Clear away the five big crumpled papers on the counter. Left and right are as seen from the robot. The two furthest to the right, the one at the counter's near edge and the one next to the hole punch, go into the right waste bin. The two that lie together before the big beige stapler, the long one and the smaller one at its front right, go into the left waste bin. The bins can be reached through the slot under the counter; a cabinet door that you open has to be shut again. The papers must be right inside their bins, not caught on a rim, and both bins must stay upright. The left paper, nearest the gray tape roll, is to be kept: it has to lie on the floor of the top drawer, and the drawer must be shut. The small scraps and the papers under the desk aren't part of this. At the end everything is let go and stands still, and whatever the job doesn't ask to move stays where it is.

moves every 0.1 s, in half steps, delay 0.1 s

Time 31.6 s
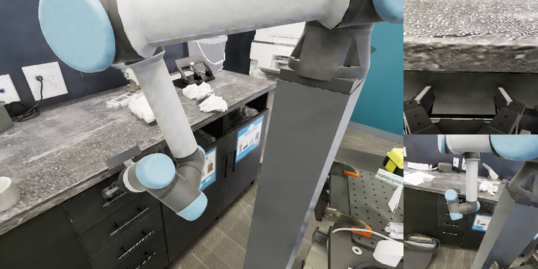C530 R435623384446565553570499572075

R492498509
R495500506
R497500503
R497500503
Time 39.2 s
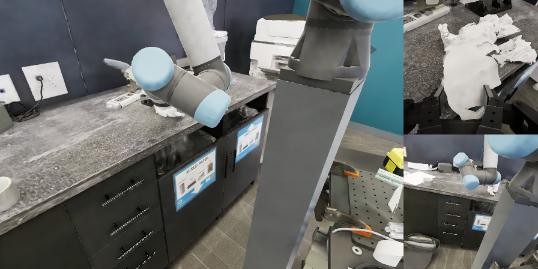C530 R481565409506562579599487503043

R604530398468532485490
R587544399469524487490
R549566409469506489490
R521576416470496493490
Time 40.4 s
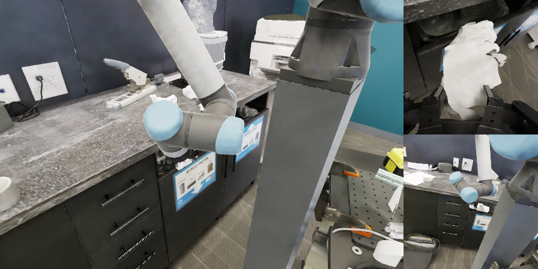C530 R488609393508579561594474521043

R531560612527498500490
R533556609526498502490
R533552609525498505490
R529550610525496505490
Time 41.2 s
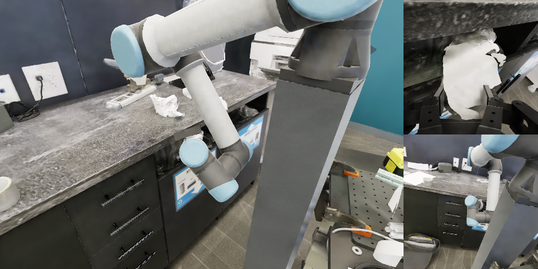C530 R496627435497555583595476519043

R505550620520476517490
R500550613516474516490
R494544599513472515490
R491540585511472513490
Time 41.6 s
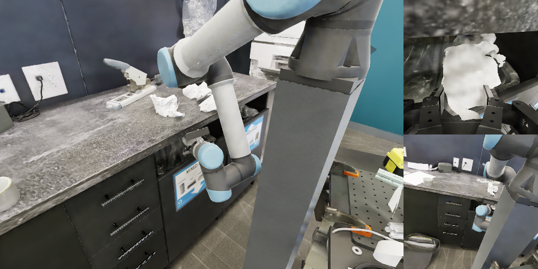C530 R495635457478544587593483532043

R492530559507478510490
R492522542504482507490
R497514518501492504490
R502508506
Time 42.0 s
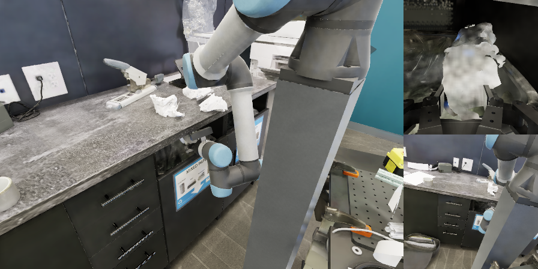C530 R493638466465539585589487543043

R503506497
R503504497
R503504497
R503504497
R501504497
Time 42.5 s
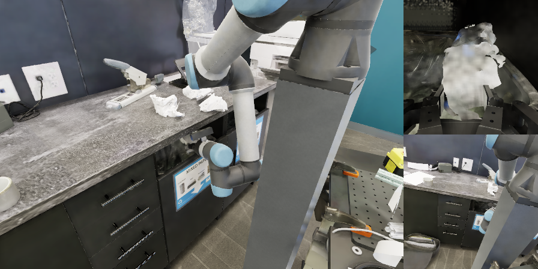C530 R494639466465539585590487543043

hold
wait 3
R501500497500500500540
R501500497500500500540
R501500497500500500540
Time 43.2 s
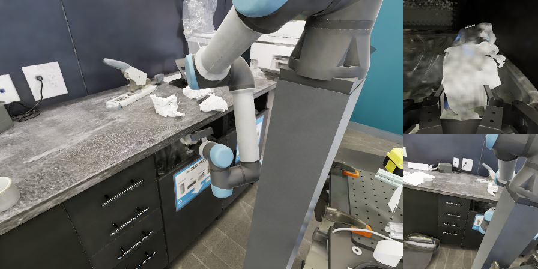C530 R494639466465539585590487542046

R501498497500500500535
R501498497500500500523
R501498497500500500511
hold
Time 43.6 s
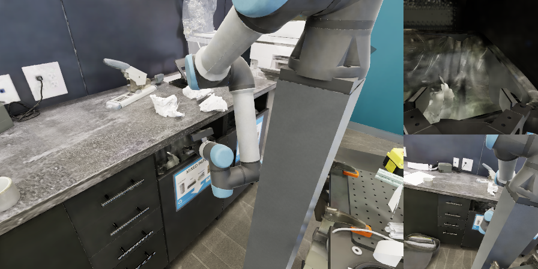C530 R494639465465539585590487542085

hold
hold
hold
hold
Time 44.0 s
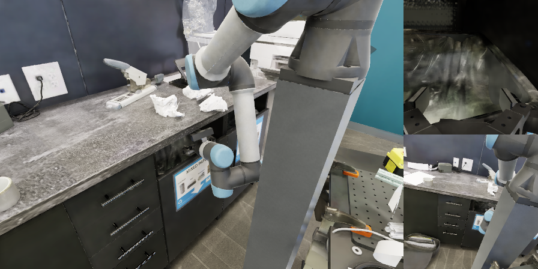C530 R494639465465539585590487542085

hold
hold
hold
hold
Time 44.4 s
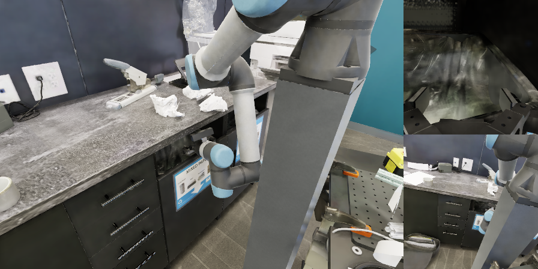C530 R494639465465539585590487542085

hold
hold
hold
hold
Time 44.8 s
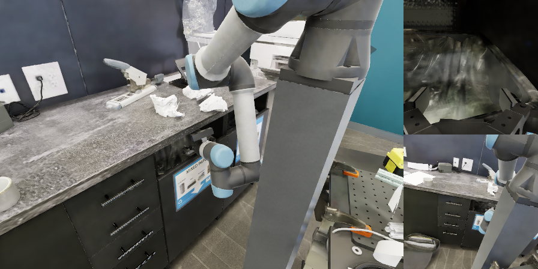C530 R494639465465539585590487542085

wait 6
R503496478496506495500
R507490456494514489500
R512478425487520479500
R513468410481522473500
R513454401471514467500
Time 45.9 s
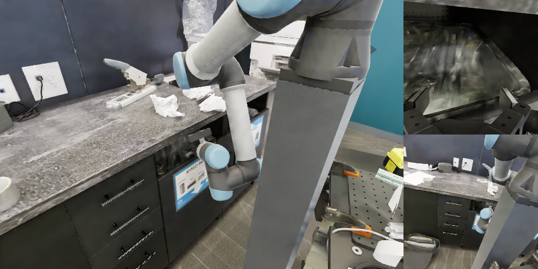C530 R496636454479548585592480534085

R509444405464508465500
R509434422457496465500
R504428434456490468500
R504424455455480472500
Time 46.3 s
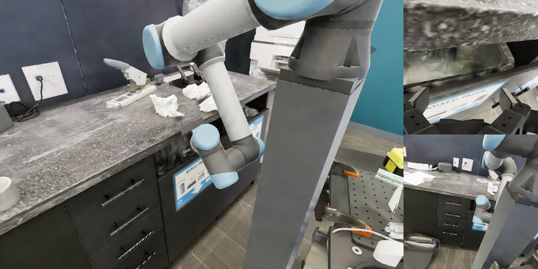C530 R498626440492568573587470538085

R501422464454474475500
R501418485456468480500
R499416496458464486500
R498414520464460499500
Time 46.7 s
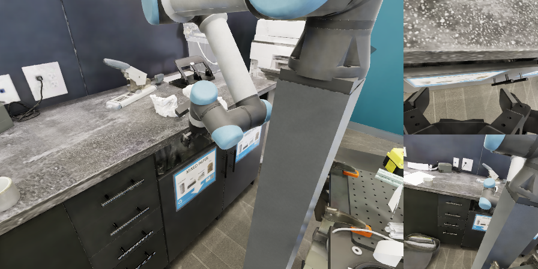C530 R498610434492588546572473563085

R496414533468456506500
R490414556480454523500
R485416570488452533500
R476426577501458548500
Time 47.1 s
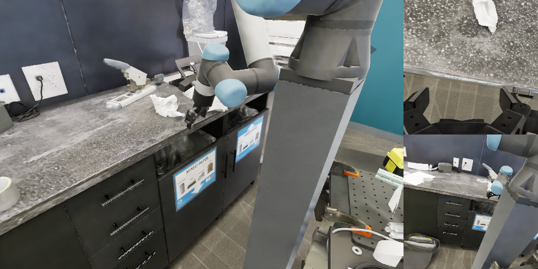C530 R497596441476593529555489583085

R470436577509464554500
R467456561515476552500
R470468551515482546500
R478482530510492532500
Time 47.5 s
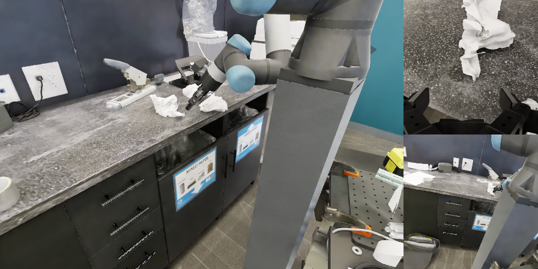C530 R491584455440576525537499593085

R484488522507494523500
R492498509503498510500
R497502505
R499506498
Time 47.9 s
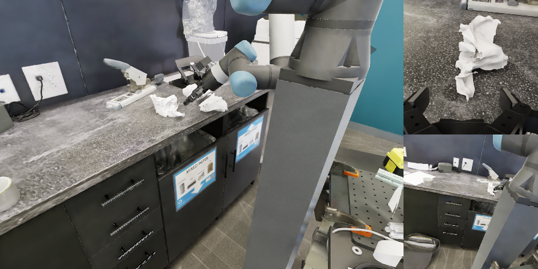C530 R489582458432568526535499594085

R499504498
R499504498
hold
hold
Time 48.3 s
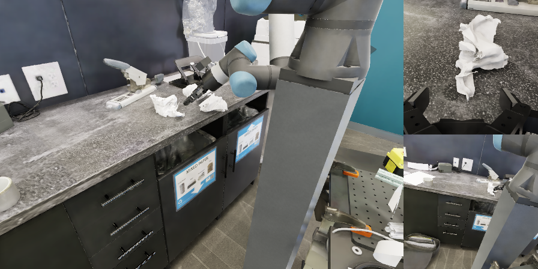C530 R489582458432568526535499594085

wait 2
R489516504503502510500
R477530507505502517500
R460550513507502523500
R451558518507500523500
R451556518505500517500
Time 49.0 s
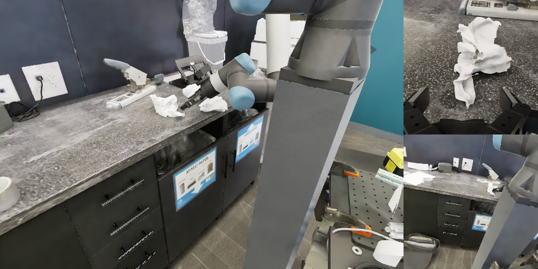C530 R483590460425559529536500593085

R456544514503500510500
R467528508501500504460
R473522509501500502460
R486512502501500502460
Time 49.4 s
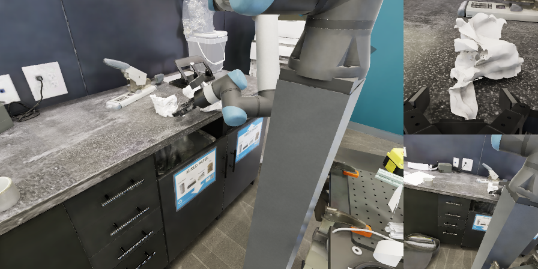C530 R477597463422555530536500593069

R494504500500500500460
R499500498500500500460
R500498500500500500460
R498498501500500500466
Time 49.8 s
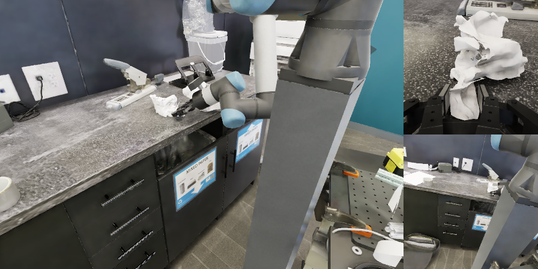C530 R476598463422555530536500593026

R500498500500500500474
R500498500500500500475
R500498500502500499475
hold
hold
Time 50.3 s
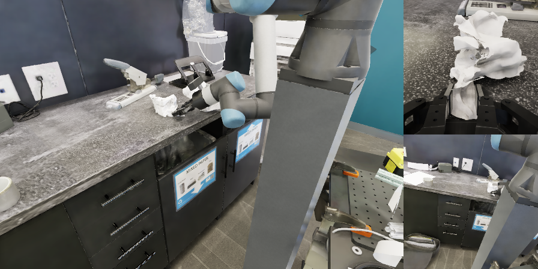C530 R476597463422555531536499593025

hold
hold
R501486497500510500490
R503472495503522501490
R510454480502544499490
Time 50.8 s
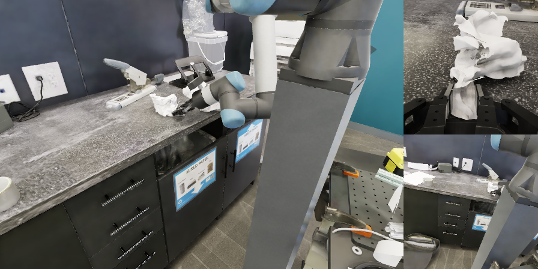C530 R476595462424555535542499591025

R515446468503558495490
R525448448499568492490
R529454438499570490490
R531468438497560490490
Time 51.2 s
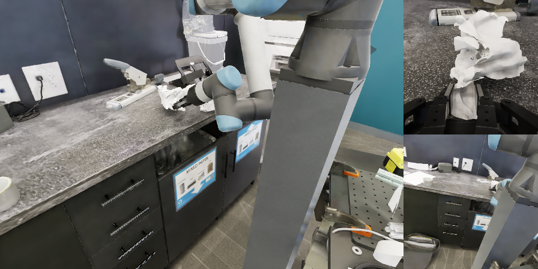C530 R480586455446557562574496568025

R528474443497550490490
R521486460498532494490
R515488468501524496490
R508496485499510498490
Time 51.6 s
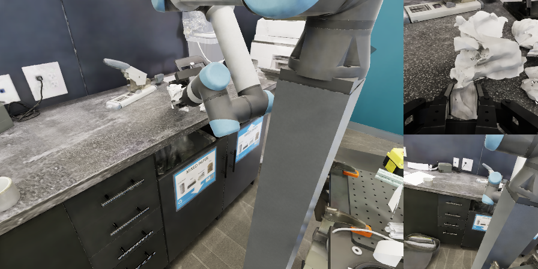C530 R484583446466560572588493547025

R502496493
hold
hold
hold
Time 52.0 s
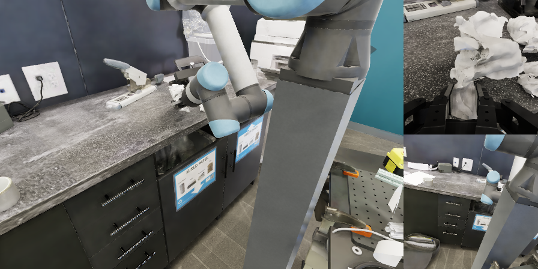C530 R485582445467560573589493546025

hold
R508496485502512499490
R517494469501522497490
R537492438498542494490
R550494419496554493490
R556508405496562495490
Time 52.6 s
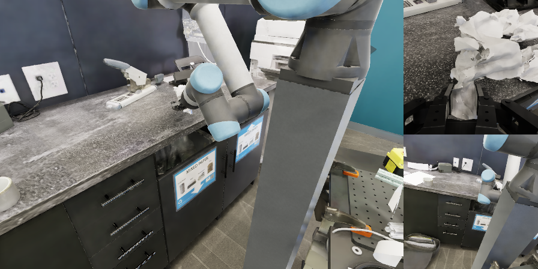C530 R490581436486562577596490525025

R556522405499558496490
R549552415495550497490
R542570428493542498490
R527602452490532503490
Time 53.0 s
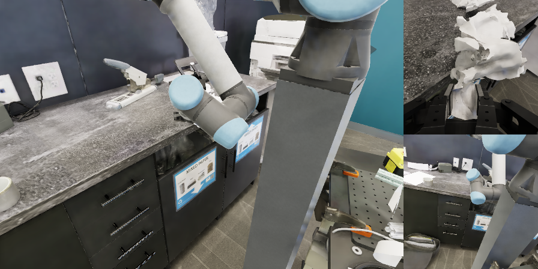C530 R500589420514565575599488492025

R518620463491524505490
R504638486494512508490
R497640497496504508490
R483630518504492511490
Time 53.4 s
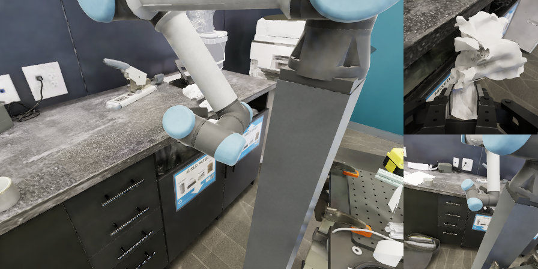C530 R501609416519568571598491482025

R476616531508484512490
R459594555519470515490
R448580569526460517490
R434556584535452516490
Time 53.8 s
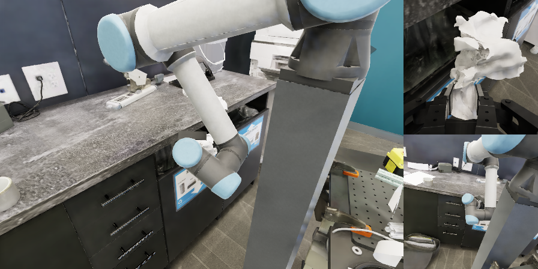C530 R493630425500561579600502498025

R431540587537448518490
R429522588534450514490
R432516583530452516490
R437510573525460511490
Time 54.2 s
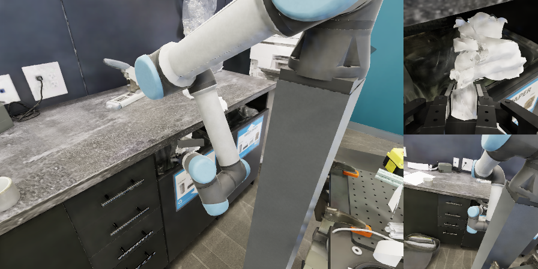C530 R480635441468542585595510531024

R443510564522464510490
R458508545514474506490
R470506533510482505490
R487504512503492503490
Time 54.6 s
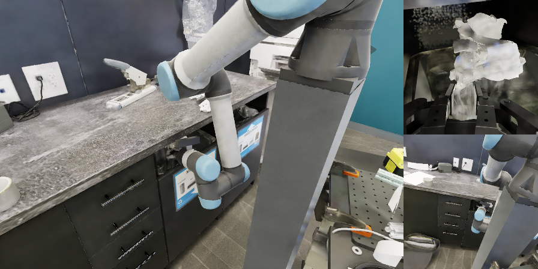C530 R471636451450530581587510549023

R497504505
R503504497
R503504497
R501504497
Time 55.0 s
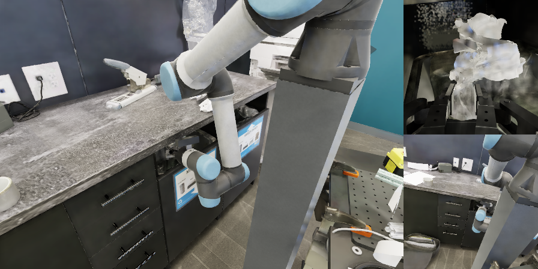C530 R470636452449530581586511550023

R501504497
hold
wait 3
R502500499500500500540
R501498497500500500540
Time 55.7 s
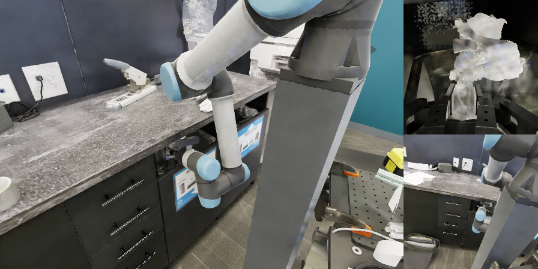C530 R470637452449530581586511550023

R501498497500500500540
R501498497500500500540
R502498499500500500540
R502498499500500500528
